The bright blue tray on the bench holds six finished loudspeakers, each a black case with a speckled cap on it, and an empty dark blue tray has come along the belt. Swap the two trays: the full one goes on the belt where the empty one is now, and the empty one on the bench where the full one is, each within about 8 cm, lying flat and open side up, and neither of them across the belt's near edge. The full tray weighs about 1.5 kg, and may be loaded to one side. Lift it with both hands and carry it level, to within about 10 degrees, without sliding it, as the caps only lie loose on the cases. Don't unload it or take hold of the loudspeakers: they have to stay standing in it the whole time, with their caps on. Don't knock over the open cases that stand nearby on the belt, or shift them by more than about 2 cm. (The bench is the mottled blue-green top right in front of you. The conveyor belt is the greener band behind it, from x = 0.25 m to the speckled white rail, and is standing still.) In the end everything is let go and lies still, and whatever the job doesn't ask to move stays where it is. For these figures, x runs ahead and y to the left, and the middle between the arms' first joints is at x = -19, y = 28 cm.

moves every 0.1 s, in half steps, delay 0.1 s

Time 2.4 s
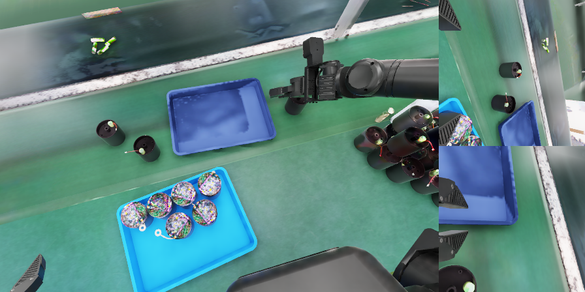C567 R551670374467584543594527521033e618563292 L396631247506559580600502492108e440635147

R494514507
R497506503
hold
hold
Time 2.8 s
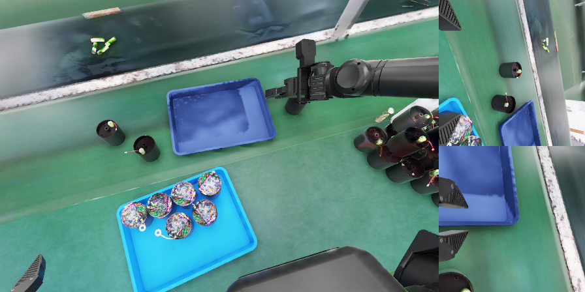C567 R550672375468585543595526519033e616564294 L396631247506559580600502492108e440635147

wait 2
R514492485
R531484469500498500500
R560470446502496501500
R576460427504496501500
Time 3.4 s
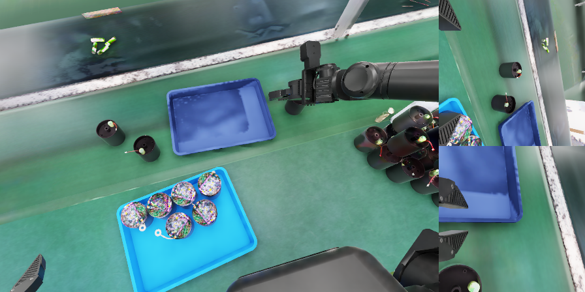C567 R556669369468585543594525521033e625565287 L396631247506559580600502492108e440635147

R577460422508498508500
R568460425513498514500
R549472441516502517500
R523476461519504520500
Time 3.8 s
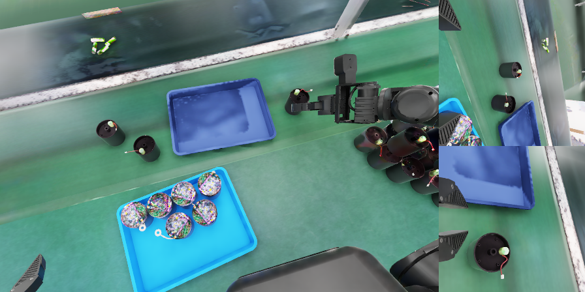C567 R573664354465580548593527524033e645580266 L396631247506559580600502492108e440635147

R494480486520504524500
R491486502520506524500
R485506510513506514500
R472518517508504510500
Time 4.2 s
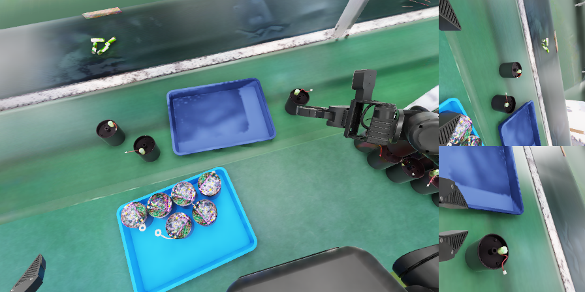C567 R571663353456568559590536525033e649608251 L396631247506559580600502492108e440635147

R456520534499502504500
R448524546492502500500
R446518560486498492500
R459506545489496493500
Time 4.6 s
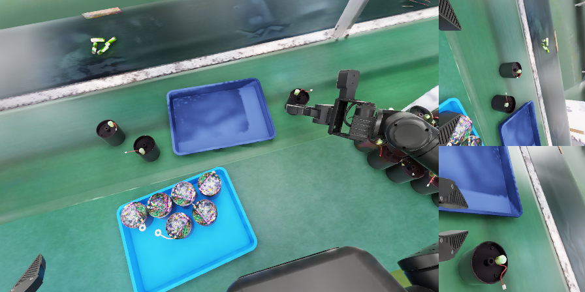C567 R564670360458572555591536522033e643612261 L396631247506559580600502492108e440635147

R445498556484496491500
R444508561471494484500
R429498570466490480500
R446486560473494484500
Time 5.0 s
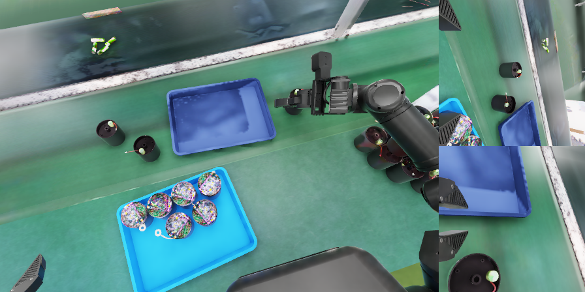C567 R555674369466586537594529519033e626616279 L396631247506559580600502492108e440635147

R457484542480494488500
R484492522489498493500
R491490510
R499496502
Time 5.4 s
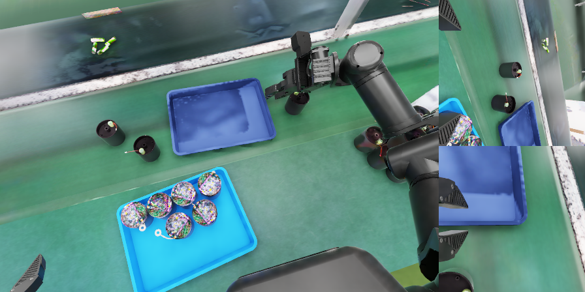C567 R550672375470591529595526518033e610613292 L396631247506559580600502492108e440635147

hold
hold
R496512501
R494524498
R491542495
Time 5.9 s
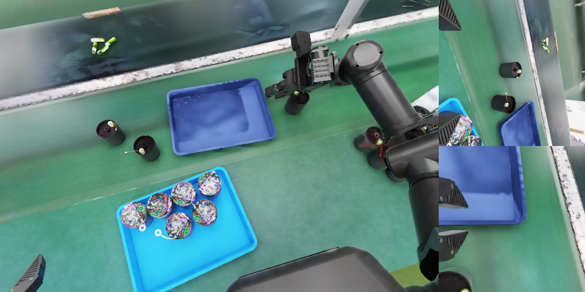C567 R550674375470591529595526518033e610613292 L396631247506559580600502492108e440635147

R489554495
R488556492
R489554493
R491546494
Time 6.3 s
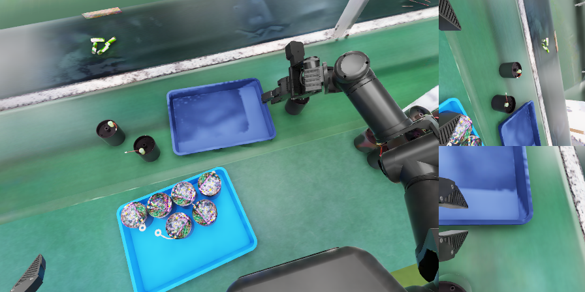C567 R548683375470591529595526519033e609616291 L396631247506559580600502492108e440635147

R493538496
R495532496
R495530496
R495524496
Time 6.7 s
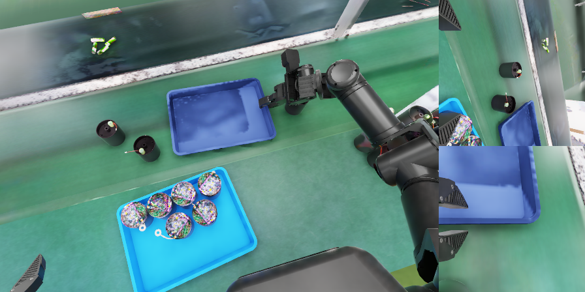C567 R547690374470591529595526518033e607618290 L396631247506559580600502492108e440635147

R497520497
R499510498500500500467
R499506498500500500467
R498502499500500500476
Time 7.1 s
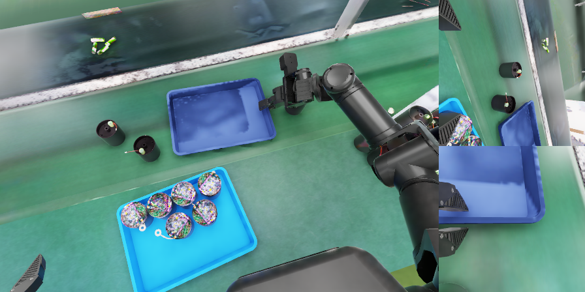C567 R547692374470591529595525519015e607619290 L396631247506559580600502492108e440635147

R498502499500500500485
R498502499500500500485
R498502499500500500485
R498494499
R498486499
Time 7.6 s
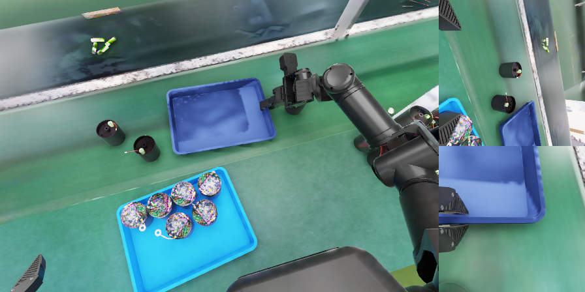C567 R547692374470591529595525518015e607619290 L396631247506559580600502492108e440635147

R498472499
R496460501
R494456507
R494458509
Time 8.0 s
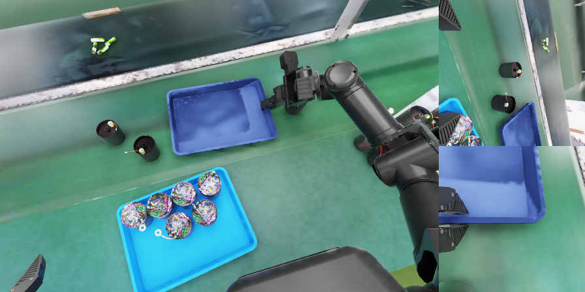C567 R547688373471592528595524518015e607618290 L396631247506559580600502492108e440635147

R494472507
R495482505
R496488505
R496488505
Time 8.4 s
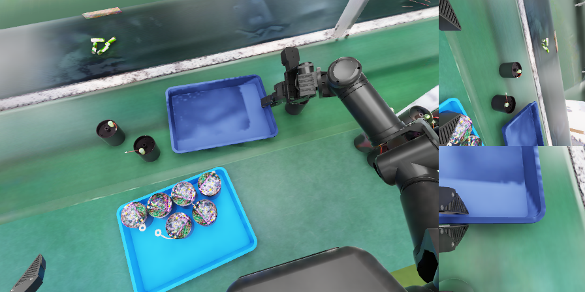C567 R547685373471591528595524518015e607618291 L396631247506559580600502492108e440635147

R497490503
R495488505
R495490503
R498494501
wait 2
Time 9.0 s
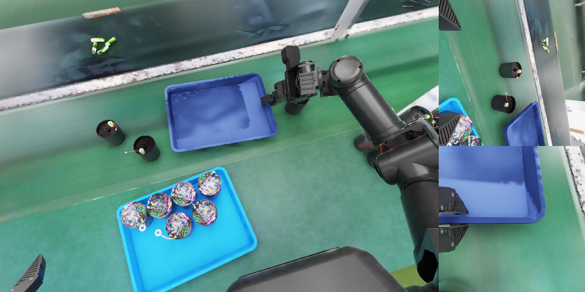C567 R547684374470591529595525518015e608618291 L396631247506559580600502492108e440635147

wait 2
R506486493
R514474485
R529458479
R536452473
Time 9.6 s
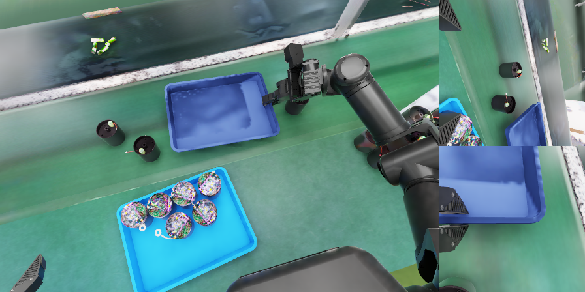C567 R549679371470591529595526519015e612617289 L396631247506559580600502492108e440635147

R545438465501498498490
R552432454
R565438445
R572450441502498499490
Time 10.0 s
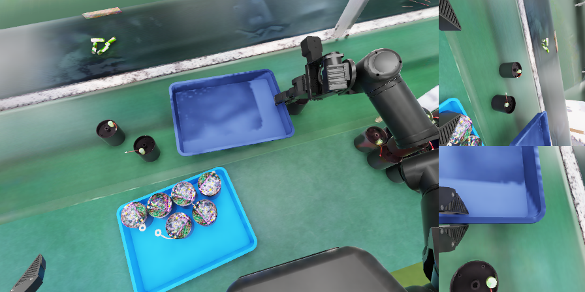C567 R558665362469591528595526520015e623613283 L396631247506559580600502492108e440635147

R585468432
R591480423499498496490
R600496415
R596508422
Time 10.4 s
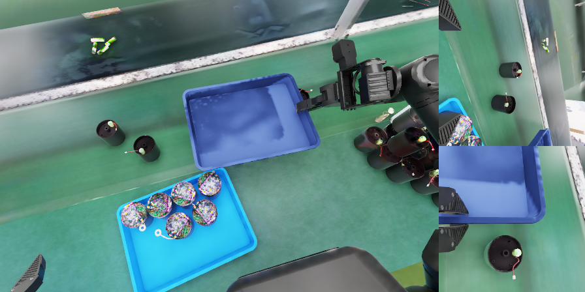C567 R574659348468590529594526522015e640606271 L396631247506559580600502492108e440635147

R570512442499498496490
R562518440497496495490e526516436
R551516450e508556448
R569520438
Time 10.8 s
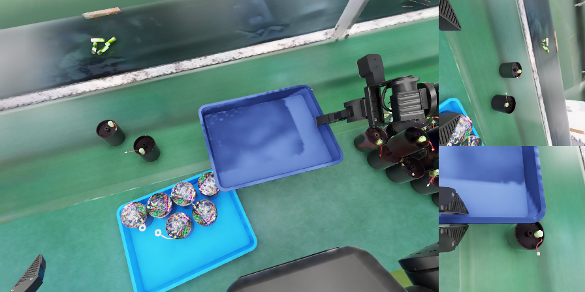C567 R586660337469591527594524524015e649602256 L396631247506559580600502492108e440635147

R584520428
R593534416499500502490
R590544421e497550404
R587554424e502526403
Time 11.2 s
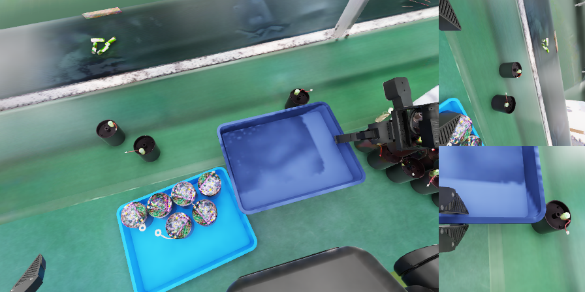C567 R603665322468591528593525526015e649615240 L396631247506559580600502492108e440635147

R586562422499500498490
R584568421
R581568425
R576570425e498470392
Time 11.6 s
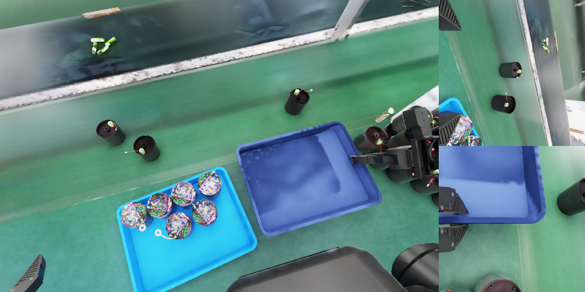C567 R618677309468591528593525526015e649616221 L396631247506559580600502492108e440635147

R561566436498500499490e509444407
R552566439495498496490
R532558457494498498490
R519550468
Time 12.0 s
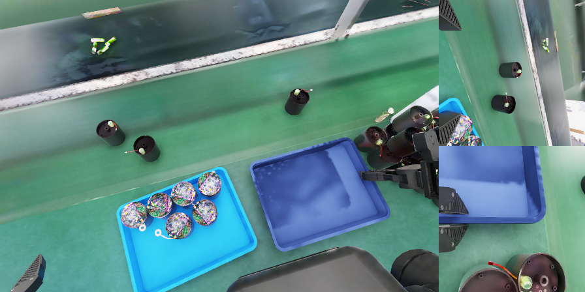C567 R628688301468591528593524527015e649611208 L396631247506559580600502492108e440635147

R510536480
R506526487
R502518492e504490501
R504514495e504490501
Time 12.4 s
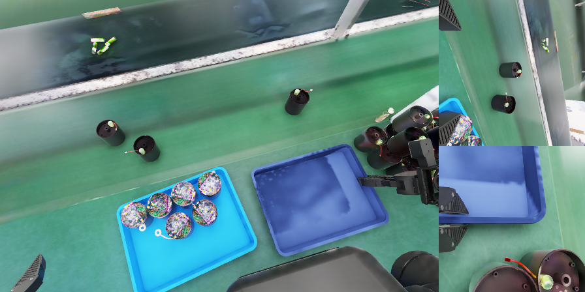C567 R628692299468591527593525527015e649609206 L396631247506559580600502492108e440635147

R504510493
R504508493
R506506493
R506506493
R506508493
R504506493
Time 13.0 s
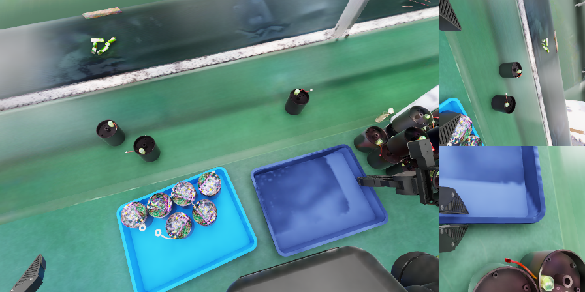C567 R628693299467590527593525527015e649609206 L396631247506559580600502492108e440635147

R504506495
R504504495
R504504495
R504504495
R504504495
R504504495
R504504495
R504504495
R503504497
R504504495
R504504495
R504504495499500498518 L502504501499500498460
R504504495499500498518 L506506502497500495460
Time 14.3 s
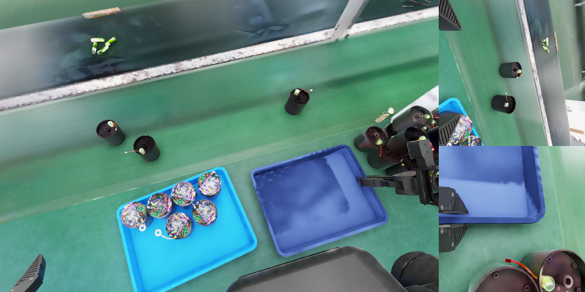C567 R628693299468591527593525527016e649608206 L396631247506559580600501492105e440635147

R505496497498500499516 L514514502497500489460
R502480509502500501507 L518520503495500486460
R504464509 L522526504492498483460
R504454509 L523528506491498481466
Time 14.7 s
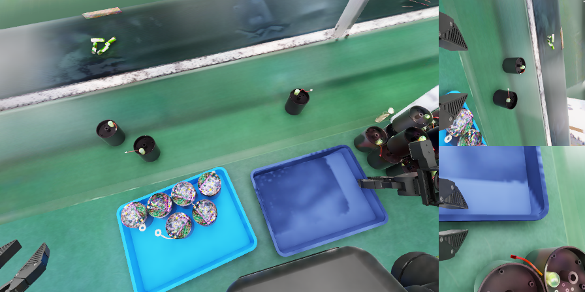C567 R629691297468591526593525526032e649608206 L399635247511562578599491493051e439635147

R491446510 L527528507488500482479
R475442508 L526528505488498484491
R447444511506496500500e505492504 L526528505489498487500
R429450510509496498500e503492503 L527530507489498489500
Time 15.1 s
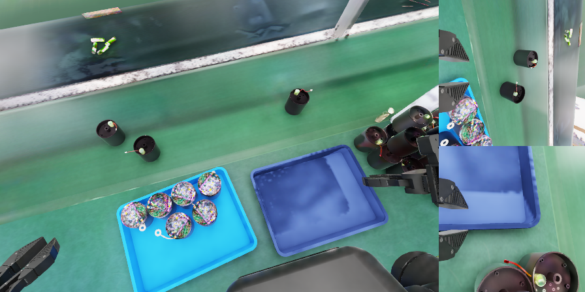C567 R625681298468591526593525526032e649608206 L404641248517566573598479496030e436634149

R402464502511496499500 L527530507486496490500e484494506
R383474503513494499500 L529528506486496490500e480482499
R364478504516494502500e497508497 L524528502486496492500
R360480505518494503500e498504499 L516530500485494494500
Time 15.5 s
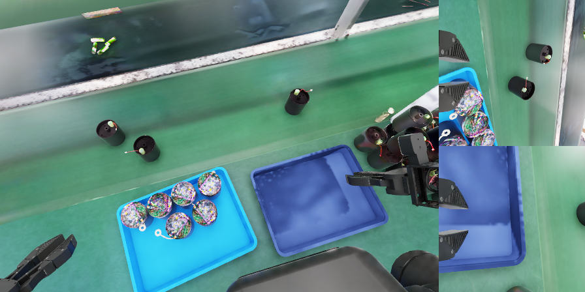C567 R604676299469589533593521530032e649610207 L411647250521571567596472500030e432630149

R361486493514494502500 L513530497484490498500
R358484495514494504500 L517530498482490497500e474450482
R357482492510492503500 L515530498482490497500e474458491
R356482488506492500500 L515532498482490499500
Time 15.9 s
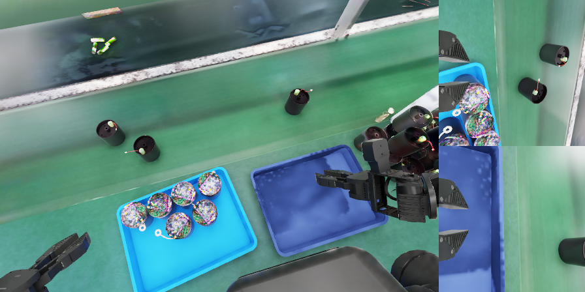C567 R578674298469586540593518533032e650611215 L415653250518578560595471510030e427621145

R357482484501492498500 L521534499481490501500
R357482478496490499500 L523534500481488501500e478420475
R361484477491490495500 L524538496481488503500e478414475
R368484476489490493500 L529540493478488504500
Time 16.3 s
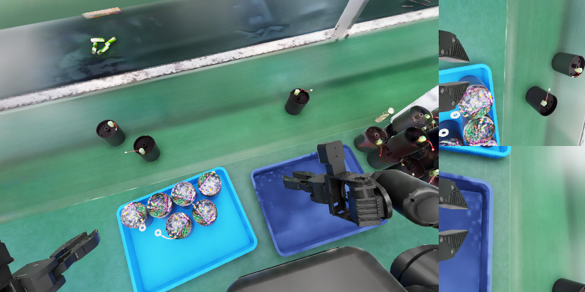C567 R552672294469588537592518536032e649614241 L419659251511585552594474522030e422610143

R360480481488494491500e349656635 L530538496480486505500
R329472480488492491500e322624673 L530538498479486507500
R313466478491486494500e324546711 L528530497482488505500
R319464478494484490500e326480728 L526526497486490505500
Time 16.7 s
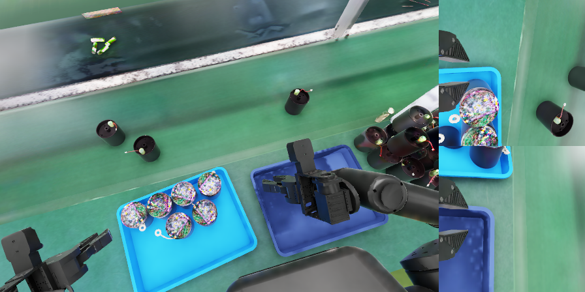C567 R536671292471591530593519532032e635623261 L423665252502591541592482535030e417601144

R351470482499484487500e341446703 L518518496491494504500
R381478488504486485500e358430673 L515510498493498502500
R426486497506490485500e399438620 L506504500
R465490505509494490500e443456565 L504502499
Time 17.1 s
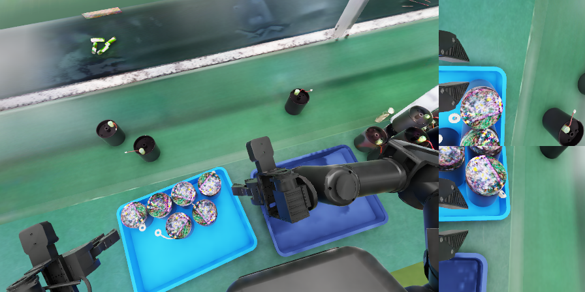C567 R516668288473593526591516537032e618622282 L425667251498593537591486539030e415599146

R490492508505498497500
R499494504
R499494504
R497494503
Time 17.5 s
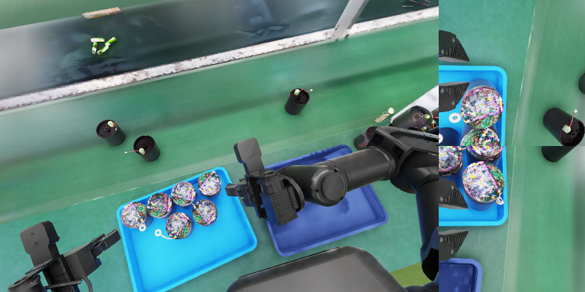C567 R515668289475593527591513539032e612618288 L425667251498593536591486539030e415599146

R497494503
R499496502
hold
hold
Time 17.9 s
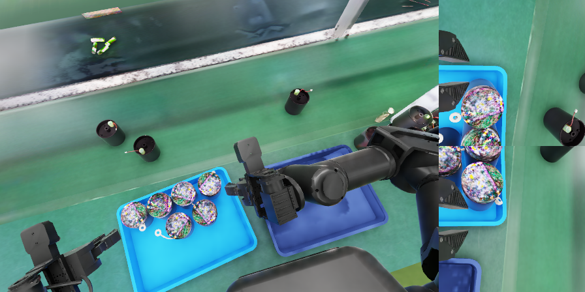C567 R514667289474593528591514539032e612618288 L425667251498593536591486539030e415599146

hold
R498512499 L500514500
R498524499 L501526498
R501544498 L504540499
R501558496e502500499 L502550501
R502566494e502502499 L504560499
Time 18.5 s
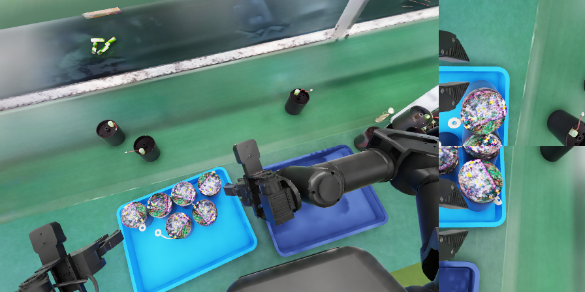C567 R513674289473592528591515539032e613619287 L426675251498593537591487539030e415600146

R502566499 L504562499
R501560496 L506556500
R500554492 L504550501
R500544494 L502540501
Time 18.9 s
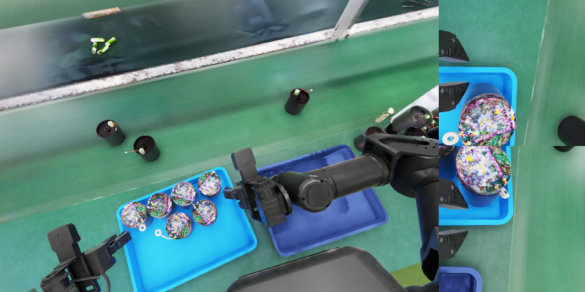C567 R513685289474592528591514539032e613621286 L426686251498593537591487539030e415602147

R500538494 L502534501
R500534494 L502528501
R500530494 L502526501
R499524496e495498503 L499520502
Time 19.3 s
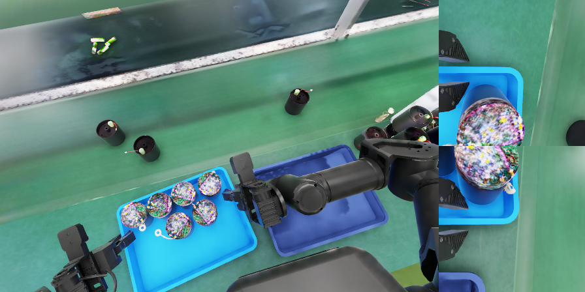C567 R513691289474592528591514538032e612623285 L427692251498593536591486539030e414603149

R499518496e494496507 L498514501
R500508500502498501468 L498506501500500500470
R500504500502500501468 L498502501500500500470
R502502501501500498477 L497500503502500501479
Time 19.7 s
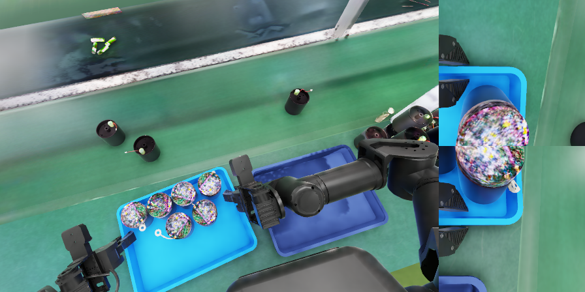C567 R513693289474592528591514539012e612623285 L427694251499593536591487539012e414604149

R501500498500500500488 L497500503502498501488
R501500498500500500488 L497500503500498500488
R501502498500500500488 L498500501500500500488
R501498498 L498496501
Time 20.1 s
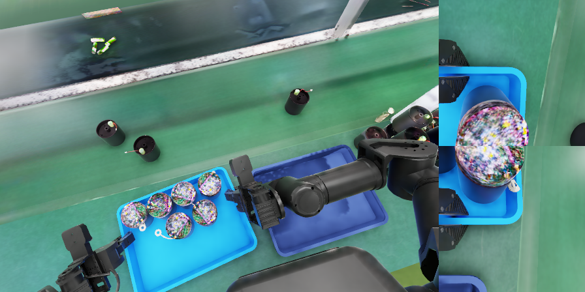C567 R513693289474592528591514539012e612623285 L427694251498593536591487539012e414604149

R501494498 L497494503
R500484500 L497484503
R499476502 L495474503
R496466505 L494466509
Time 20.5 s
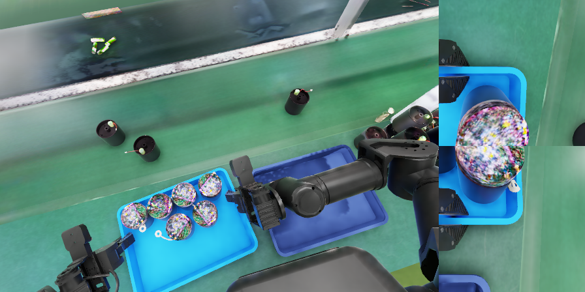C567 R513692287474593527591514539012e612622286 L428692250499594535591487539012e414604149

R498464508 L494466509
R498468508e498478516 L494470509
R496472507e496478515 L494472509
R496482507 L494482509
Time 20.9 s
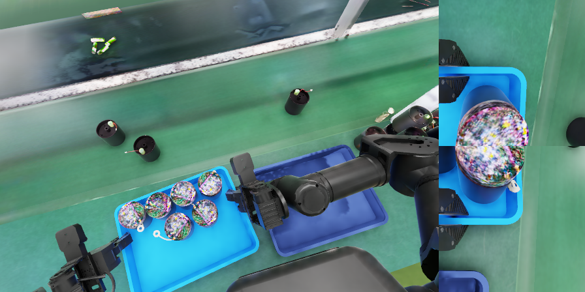C567 R513687287475593527591514539012e612620287 L428687251499594535591486538012e414603148

R496490507 L494490507
R496494505 L495494505
R496494505 L494494507
R496494505 L494494507
R496494505 L494494507
R499494504 L495496505
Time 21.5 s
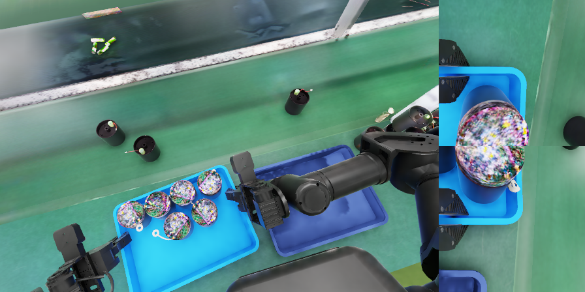C567 R513686288474593528591514539012e611619288 L428686251499593536591486538012e414603148

R499496502 L496496505
L497498503
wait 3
R503490505 L501490504
R506480508 L504480509
